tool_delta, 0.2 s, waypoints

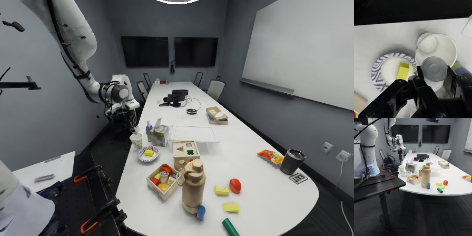R -296 405 639, 2 100 3, -8 -3 100, 36. Camera 597, 0 45 89, 100 1 0

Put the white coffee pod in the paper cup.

R505515509503502502464
